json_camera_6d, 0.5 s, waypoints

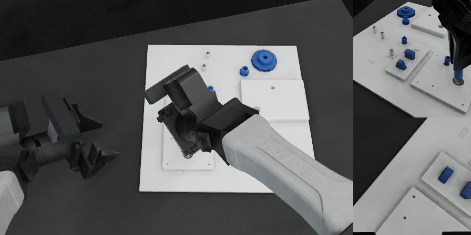R 20 51 750, -31 1 95, 79 -55 26, 13. L -144 48 725, 78 -25 57, 53 76 -38, 73. Camera 763, -1 -44 -90
{"right": {"position": [0.020, 0.051, 0.750], "rotation": [-0.524, -0.836, -0.165, 0.794, -0.549, 0.262], "gripper": 0.013}, "left": {"position": [-0.144, 0.048, 0.725], "rotation": [0.339, -0.598, -0.726, 0.525, 0.761, -0.381], "gripper": 0.073}}

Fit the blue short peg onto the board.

{"right": {"position": [0.021, 0.061, 0.760], "rotation": [-0.518, -0.843, -0.145, 0.805, -0.538, 0.251], "gripper": 0.000}, "left": {"position": [-0.144, 0.048, 0.726], "rotation": [0.339, -0.598, -0.726, 0.525, 0.761, -0.381], "gripper": 0.073}}
